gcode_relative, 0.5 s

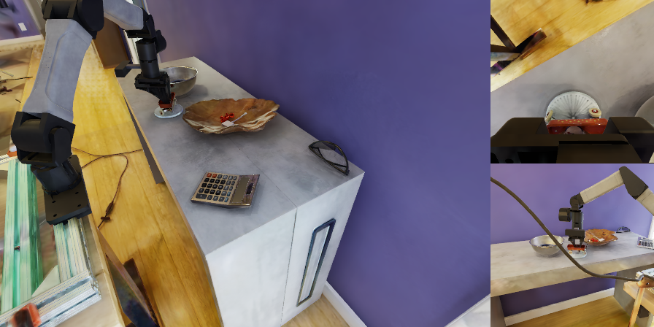R 343 328 46, -7 4 -100, 51 86 0, 27. Camera 118 -530 433, 41 65 -64, 83 -56 -4

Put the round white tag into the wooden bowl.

G91 G1 X7.0 Y8.0 Z54.2 A5.0 B-4.4 C-0.2 S22.8
